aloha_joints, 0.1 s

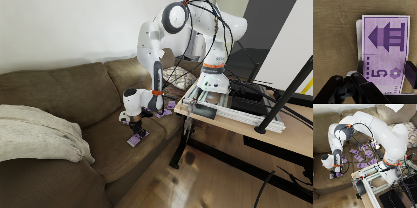R joints 47 70 7 -100 -32 166 0, 291 462 188, -1 -3 -100, -99 17 1, 62. Camera -76 812 779, 44 -70 -56, -85 -53 0
[0.812, 1.221, 0.123, -1.746, -0.563, 2.906, 0.004, 0.70]

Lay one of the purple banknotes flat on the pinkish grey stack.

[0.815, 1.237, 0.120, -1.724, -0.573, 2.926, -0.015, 0.25]
